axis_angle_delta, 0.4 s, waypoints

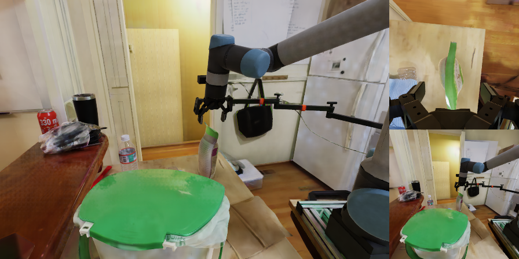R 408 -337 240, 6 -22 -97, -98 -21 -1, 85. Camera 536 385 476, -8 -93 -35, -100 9 -1

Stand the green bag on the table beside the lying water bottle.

position: 0.0 0.3 2.6; rotation: -0.92 -0.39 0.10 0.2; gripper: 8.5
